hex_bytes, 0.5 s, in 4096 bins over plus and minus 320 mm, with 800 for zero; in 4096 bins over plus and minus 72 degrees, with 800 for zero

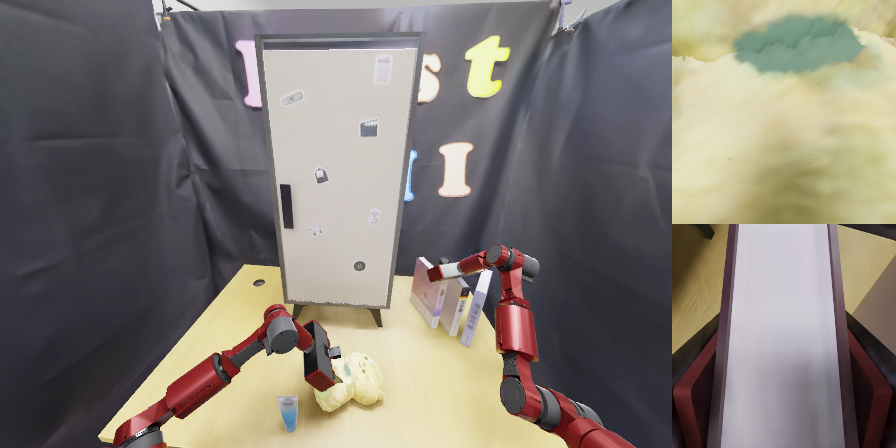R 385 536 707, -15 74 65, 97 -1 24, 29. L 9 675 440, 53 84 9, 17 0 -99, 66. Base. Camera 755, 0 41 91, 100 -1 0

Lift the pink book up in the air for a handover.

7FF7FD7E98027E47FCFFD7F68077D78017F7807000800800800
